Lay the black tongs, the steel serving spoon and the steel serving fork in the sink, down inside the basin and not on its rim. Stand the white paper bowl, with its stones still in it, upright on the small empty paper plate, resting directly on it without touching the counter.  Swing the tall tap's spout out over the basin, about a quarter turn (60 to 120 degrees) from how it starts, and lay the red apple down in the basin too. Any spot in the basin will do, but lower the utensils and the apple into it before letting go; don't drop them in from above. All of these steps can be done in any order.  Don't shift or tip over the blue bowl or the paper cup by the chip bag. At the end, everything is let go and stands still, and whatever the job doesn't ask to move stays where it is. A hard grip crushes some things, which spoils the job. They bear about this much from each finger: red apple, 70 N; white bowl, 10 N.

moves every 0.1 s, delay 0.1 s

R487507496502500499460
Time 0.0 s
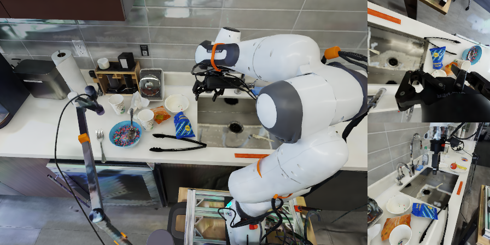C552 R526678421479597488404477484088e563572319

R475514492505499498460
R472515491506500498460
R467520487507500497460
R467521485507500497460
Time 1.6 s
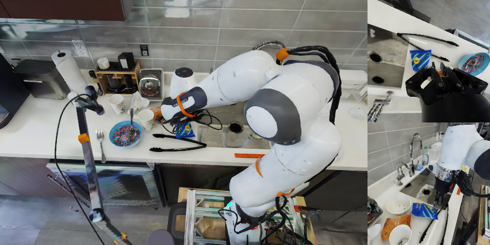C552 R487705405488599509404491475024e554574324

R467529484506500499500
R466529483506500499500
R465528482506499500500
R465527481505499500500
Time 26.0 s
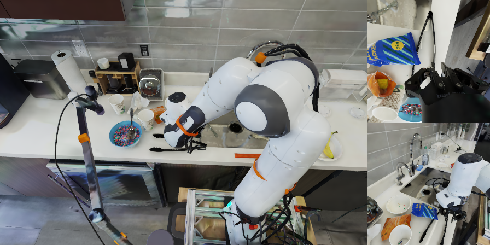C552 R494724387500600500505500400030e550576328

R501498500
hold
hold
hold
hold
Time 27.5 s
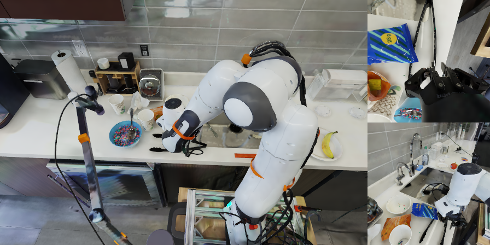C552 R488732386499600501504501400030e544579335

R490519505499501499500
R490518505
R491518505
R491516505
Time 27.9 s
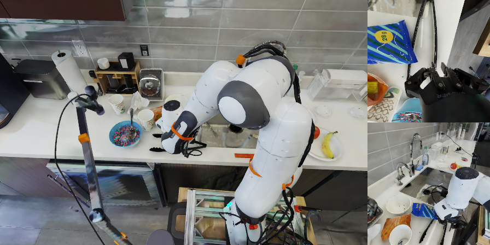C552 R487734386499600500503500400030e542581337

R493513504
R493510504
R494509504
R494508505
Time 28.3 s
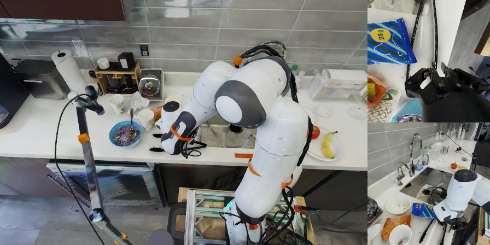C552 R487736386499600500503500400030e541582339

R494508504
R495507504
R496506503
R498504502
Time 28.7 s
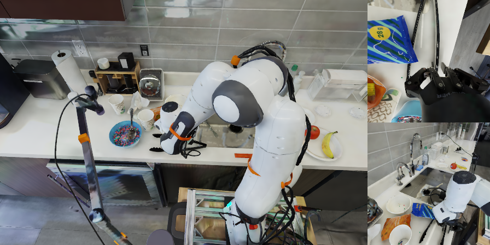C552 R485737387500600500503500400030e540583340

hold
hold
R501498499
R501497499
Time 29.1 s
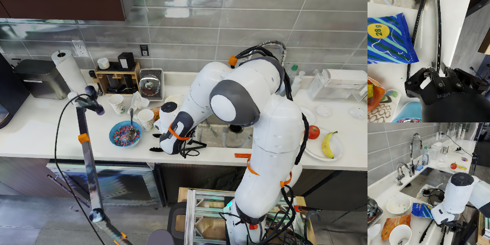C552 R485738387500600500503500400030e539583341

R501497499
R501497499
R501497499
R501497499
R501497499
R501497499
R501498499
R502498498
R502499498
R502500498
R502500498
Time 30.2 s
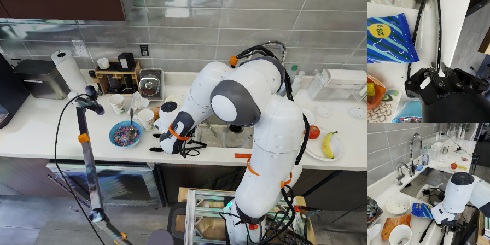C552 R485738387500600500503500400030e539583341

R501500498
hold
hold
hold
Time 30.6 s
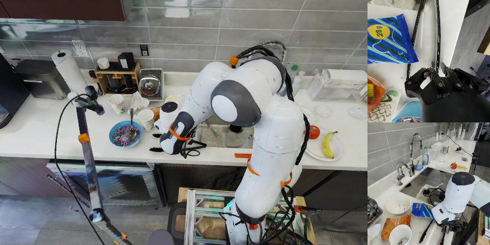C552 R485738387500600500503500400030e540583341

hold
R500501500500500500470
R500501500500500500470
R500501500500500500472
R500501500500500500482
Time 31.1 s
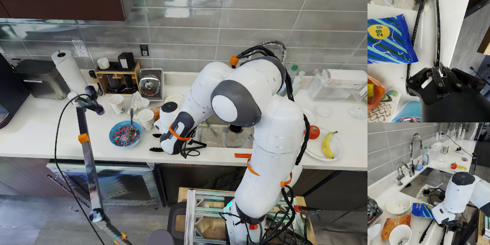C552 R485738387500600500503500400008e540583340

R500501500500500500491
R500501500500500500493
R500501500500500500493
R500500493500500500493
R501499485
R502497477
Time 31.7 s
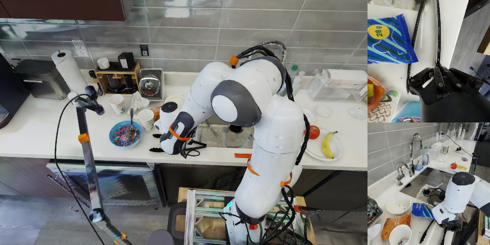C552 R485738386500600500503500400007e540583340

R503495471
R503490471
R503485473
R503474481
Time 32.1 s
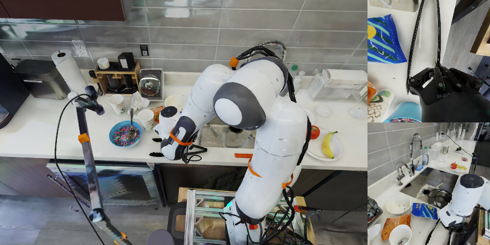C552 R486737378501600499503499400007e541581336

R504466488
R518458489
R534453487499500501493
R546459489499499502493
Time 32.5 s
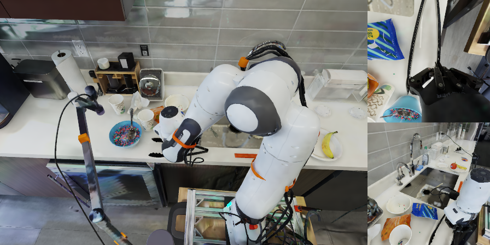C552 R488729375500600501503501400007e548577328

R554467492499498502493
R554476495499497502493
R554483501499497502493
R552487506498497502493
